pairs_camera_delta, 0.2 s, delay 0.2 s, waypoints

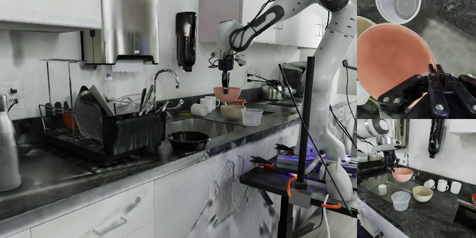R 243 -143 1550, 6 93 37, -25 37 -90, 4. Camera 353, 1 -98 -20

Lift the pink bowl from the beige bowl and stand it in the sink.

position x=-35 y=+39 z=-40 rotation rx=+2.9 ry=+12.2 rz=+2.2 grip=-4
